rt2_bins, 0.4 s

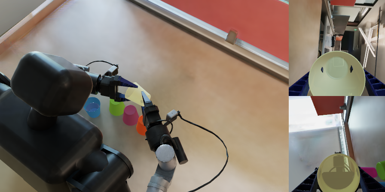R 385 -63 219, 66 75 -6, -10 0 -100, 62. L 387 -24 221, 43 -90 -4, 10 0 99, 84. Camera -126 -432 1300, 42 29 -86, 57 -82 0

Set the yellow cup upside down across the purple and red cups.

0 127 128 126 119 124 135 114 125 164 127 136 125 127 0
